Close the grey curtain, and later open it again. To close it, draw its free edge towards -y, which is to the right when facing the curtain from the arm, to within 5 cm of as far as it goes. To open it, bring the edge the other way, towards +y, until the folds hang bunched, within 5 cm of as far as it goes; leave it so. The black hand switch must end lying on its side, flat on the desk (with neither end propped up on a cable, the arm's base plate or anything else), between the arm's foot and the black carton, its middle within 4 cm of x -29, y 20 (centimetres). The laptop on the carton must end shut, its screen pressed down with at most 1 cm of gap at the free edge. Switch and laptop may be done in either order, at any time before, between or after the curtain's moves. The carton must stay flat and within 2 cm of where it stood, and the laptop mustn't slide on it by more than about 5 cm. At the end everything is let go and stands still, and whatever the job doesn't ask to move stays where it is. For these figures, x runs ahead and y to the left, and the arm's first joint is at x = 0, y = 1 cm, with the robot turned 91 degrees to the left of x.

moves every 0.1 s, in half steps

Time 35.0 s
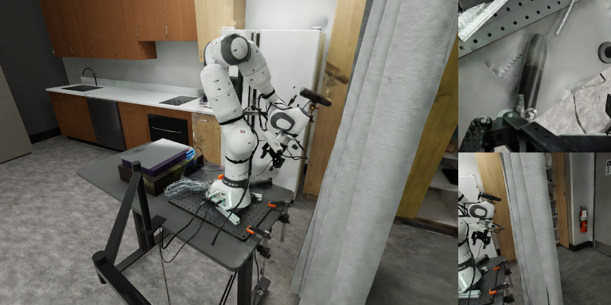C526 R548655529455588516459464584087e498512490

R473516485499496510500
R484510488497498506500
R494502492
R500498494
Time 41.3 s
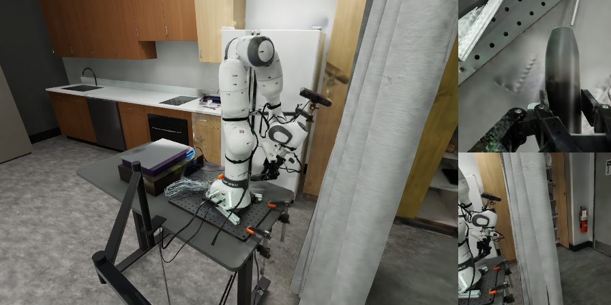C526 R548671526456588517479472594040e519512493

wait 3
R501492501
R503484503
R507456504501502499490
R512430505
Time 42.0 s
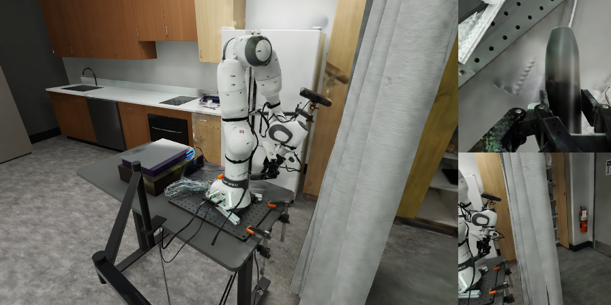C526 R547668526455588517480472594040e515512493

R519390506504502496490
R523360508504502493490
R524334509504504490490
R522318509504504487490
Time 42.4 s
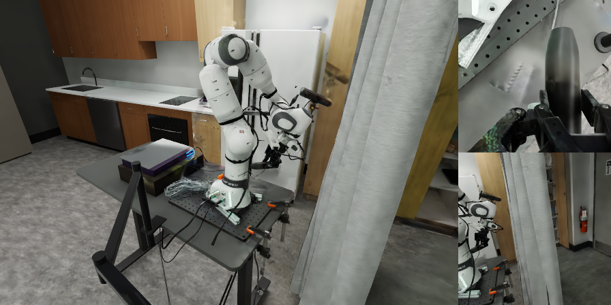C526 R549650527454587518481470593040e493514489

R513310509504502484490
R507306510505502483490
R493306513506500484490
R485308516505498486490
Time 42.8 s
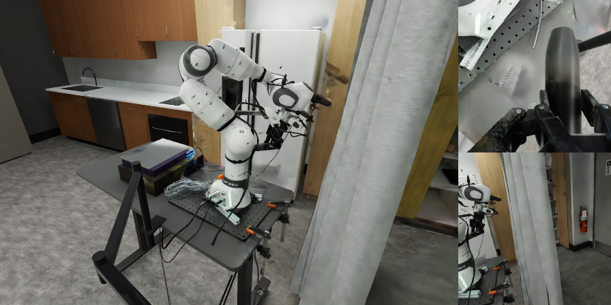C526 R548622527459589520480470593040e467524485

R471312522507492487490
R460316526507488487490
R440324529505482488490e442554465
R426330530507478490490e455546461
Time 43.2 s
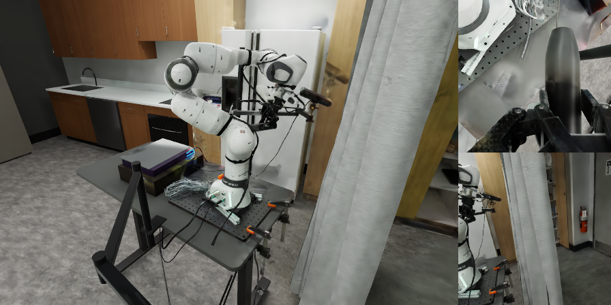C526 R540596529462591519474470592040e453535480

R406346528507470490490
R391358524507464490490
R372384518505458491490
R358404515505452491490
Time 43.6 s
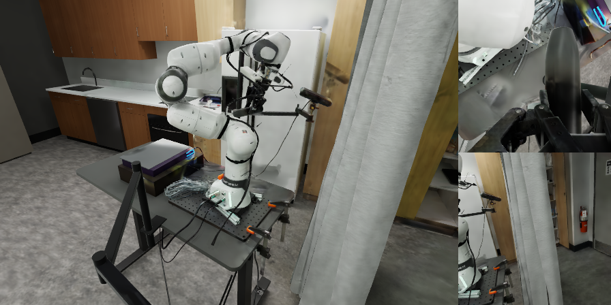C526 R521578529462592511457472586040e446544472

R346434510505446491490
R336458509507442493490
R331486512504438493490
R328506515504434493490
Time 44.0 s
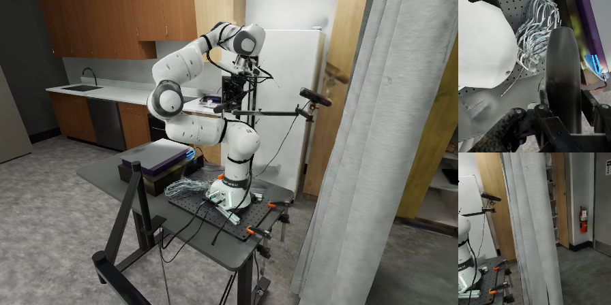C526 R496573527463593499434475571040e443554459

R335528525503430494490
R341544533503426497490
R362560552500426500490
R378570567497424503490
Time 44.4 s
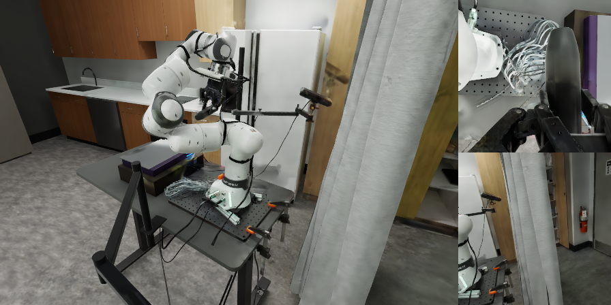C526 R472582529470594485414480546040e443563449

R403586590496424507490
R419596613495422509490
R443604630492422512490
R454610638488422516490
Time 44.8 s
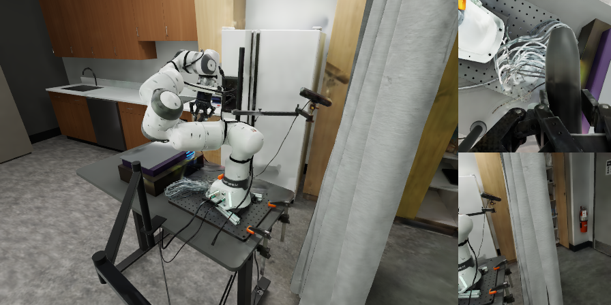C526 R462601540481594471402486516040e441562453

R477612637488428519490
R492614638488432522490
R509618628490440526490e526396652
R517622620494444527490e528412652
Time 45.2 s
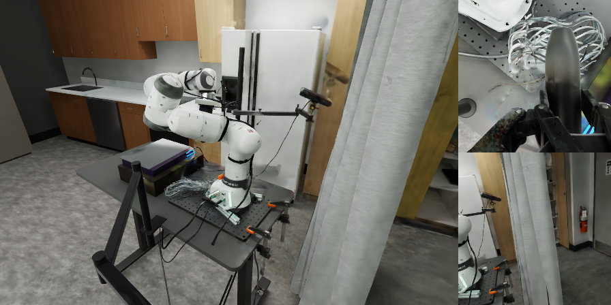C526 R467623554492591459401486490040e440555470

R522628608495450528490
R525630597498452528490
R522636588500458527490
R517642581504462525490
